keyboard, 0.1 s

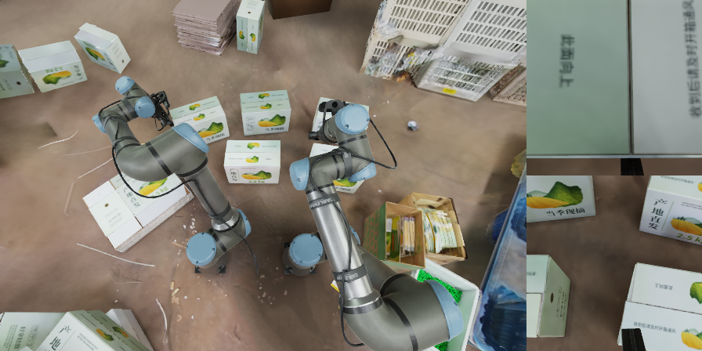R 215 740 543, -1 88 47, 100 0 2, 0. L -483 987 819, 29 95 12, 40 0 -92, 0. Camera 1151, 0 89 46, 100 0 0

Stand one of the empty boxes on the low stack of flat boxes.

R> x1 L> d1
